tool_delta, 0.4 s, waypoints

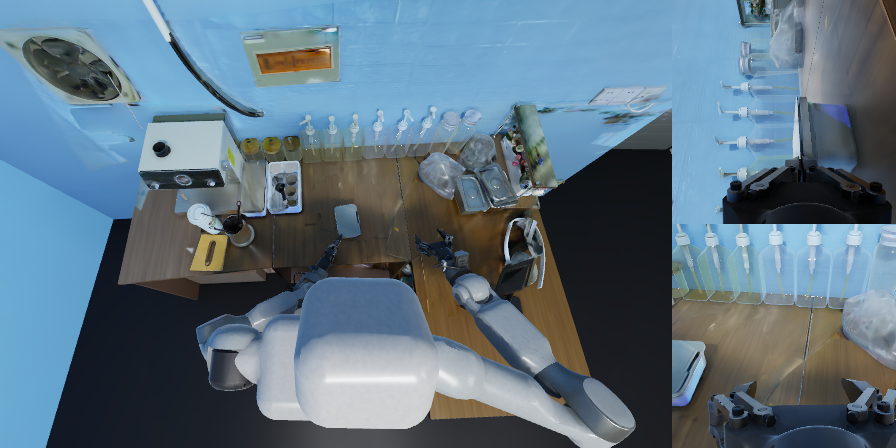R 339 1064 368, -20 58 79, 97 0 24, 89. L 20 1211 403, 50 8 86, -4 100 -6, 4. Camera 1276, 0 94 35, 100 0 0

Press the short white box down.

L501487499460501499512
